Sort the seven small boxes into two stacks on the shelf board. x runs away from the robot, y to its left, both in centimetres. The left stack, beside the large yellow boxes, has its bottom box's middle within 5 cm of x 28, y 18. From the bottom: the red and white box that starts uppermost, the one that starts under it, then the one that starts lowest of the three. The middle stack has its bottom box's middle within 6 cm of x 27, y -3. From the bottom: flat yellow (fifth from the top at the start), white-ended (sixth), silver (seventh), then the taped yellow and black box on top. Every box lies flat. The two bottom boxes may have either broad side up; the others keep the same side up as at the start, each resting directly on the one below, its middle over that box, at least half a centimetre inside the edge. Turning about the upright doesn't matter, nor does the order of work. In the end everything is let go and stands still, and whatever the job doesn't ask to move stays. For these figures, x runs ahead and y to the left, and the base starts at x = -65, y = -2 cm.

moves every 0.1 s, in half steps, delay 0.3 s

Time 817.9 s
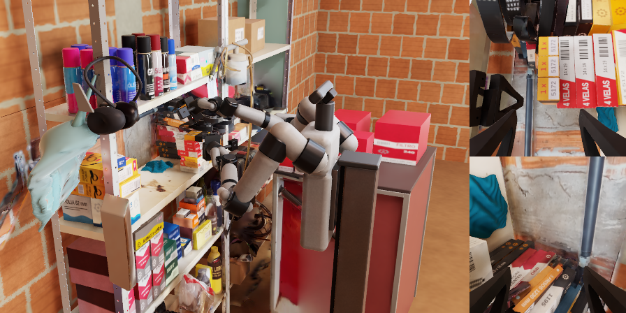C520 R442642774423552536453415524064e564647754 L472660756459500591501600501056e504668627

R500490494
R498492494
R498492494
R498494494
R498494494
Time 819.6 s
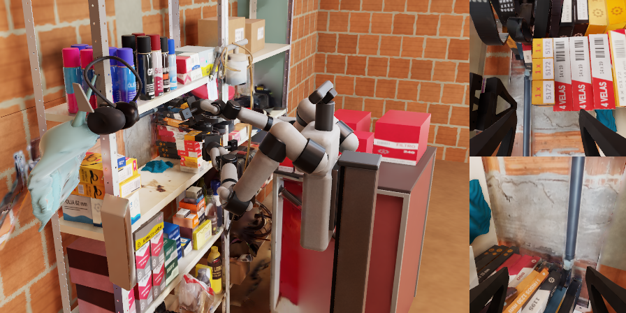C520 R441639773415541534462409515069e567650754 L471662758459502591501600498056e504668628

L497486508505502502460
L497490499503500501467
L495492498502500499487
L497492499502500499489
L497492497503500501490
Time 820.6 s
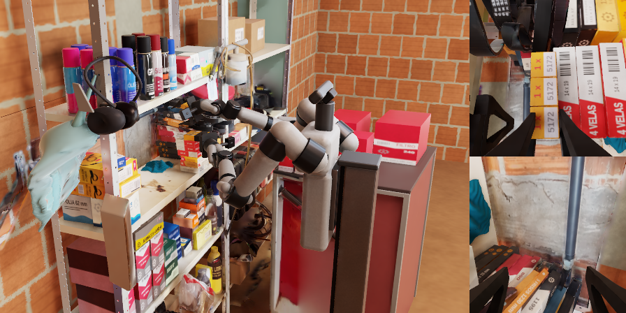C520 R441639773415541534462409515069e567650754 L468661765460501592500600499020e504666635

L432494396
L427500385
L433488383498496501490
L435484384498492501490
R520506492498502494506 L442478383498488501490
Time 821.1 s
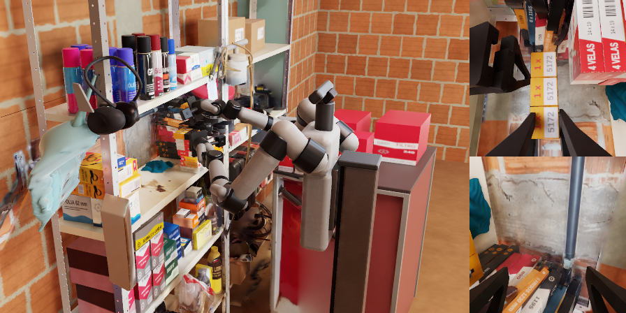C520 R442639774415541534462409515069e568650754 L458654748461500592501600500020e500664621

R543514484495504489506 L444474385500486500490
R576528475491506482513 L446470384499482498490
R597540473488508477510 L447466381499480498490
R585540476490506476511 L449462380497478499490
R567536484492506480507 L447466381497478499490
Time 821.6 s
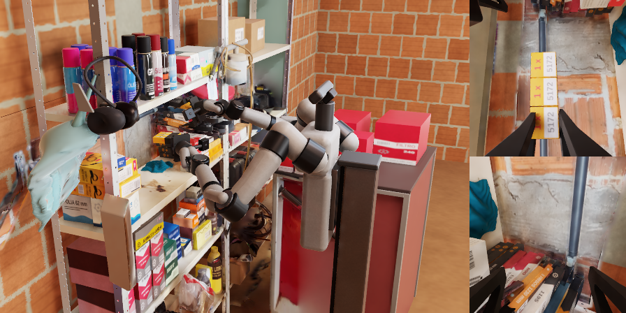C520 R447640770417544534459410517076e571650756 L442648720452500588500600500020e500659599

R537520496495504489500 L449468387497480499490
R516512498498502494500 L452470392497480499490
R505508502 L464476417500484500490
R503504501e503484503 L476482441500488500490
R503504501e503484503 L491492473
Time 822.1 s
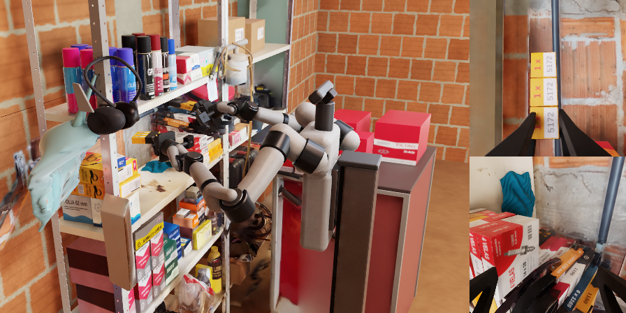C520 R462645766425556535449417523089e582647759 L428638691437501578501600499020e504650581

L498496490
R502492504 L502496499
R501494502 L503496501
L503496501
L503494501
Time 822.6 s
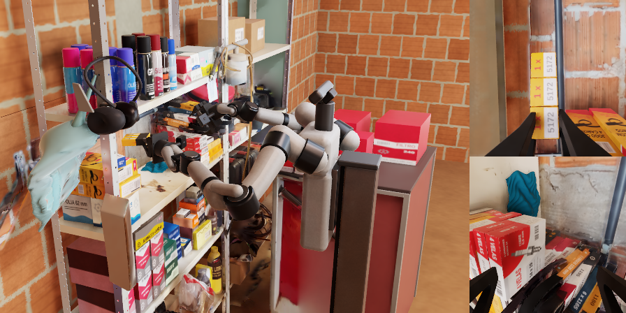C520 R463647766426558534448418524089e582647759 L423636680432502573501600498020e507645575

L502496499
L502496499
hold
hold
hold
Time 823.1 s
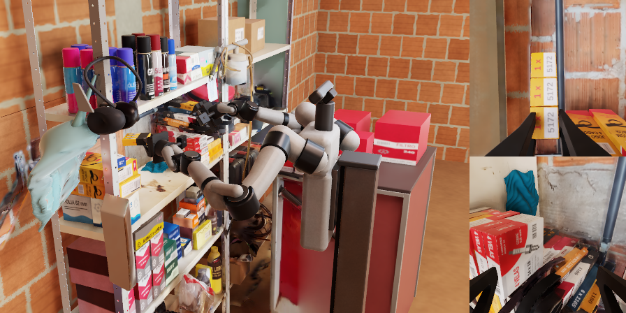C520 R463646766426557535448418524089e582646759 L424636681432501573501600499020e507645575

hold
R481504512498504496494
R464510523495508493494
R434512544492514490481
R411512547490516487485
R399512548489518485477
R394508541489516485486
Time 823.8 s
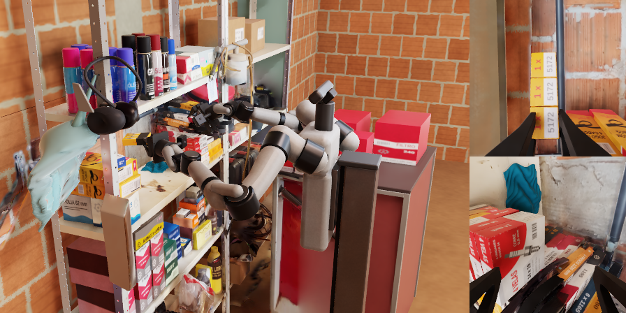C520 R459649770430561537446421528079e577645758 L424636681432501573501600499020e507645575

R412516527489510485486
R432528513487506484494
R460544497486502482500
R479550491484500483500
R509530479491496489500
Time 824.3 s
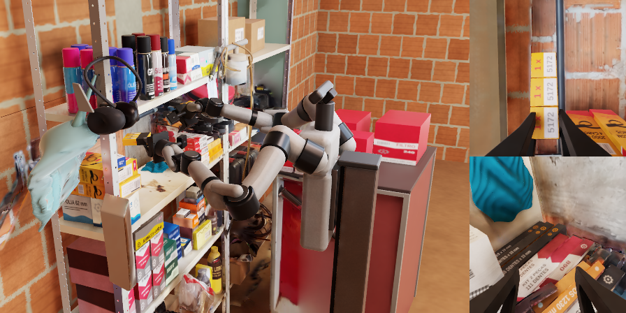C520 R438656785446573542442432544048e552640749 L424636681432501573501600499020e507645575

R534512471496498495500
R547506468
R557516481
R543526489498500494500
R527528493497500493500
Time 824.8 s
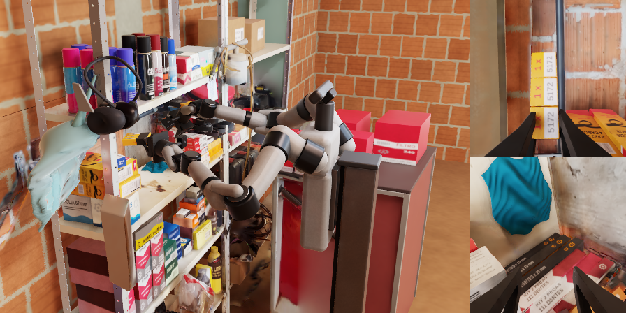C520 R437661780451579536437439548045e547639745 L424636680432501573501600499020e507645575

R514512497495500493500
R510500498495502493500
R506486498496500495500
R502474499
R507456497500500500500
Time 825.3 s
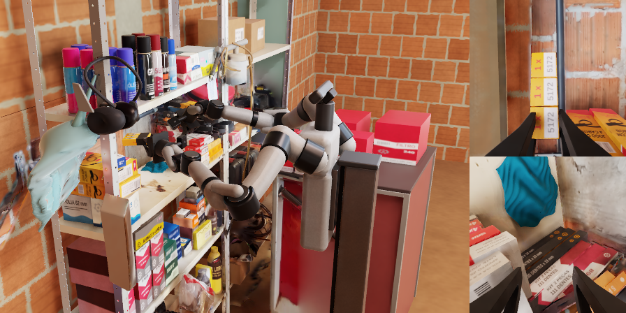C520 R443660778451579537437439547045e553640749 L424636680432501573501600499020e507645575

R514442492503502503500
R543454468522506523500
R566470445539508543500e583520535
R582508437542508546505e587536529
R592526454541514542505
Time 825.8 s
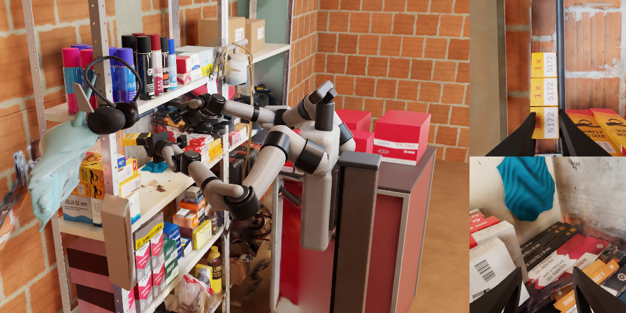C520 R446651777449577540440436547045e556637751 L424636680432501573501600499020e507645575

R588510451542514546506
R581504439543510547500
R564548457536510541500
R546590470531510533500
R526608483516510517500
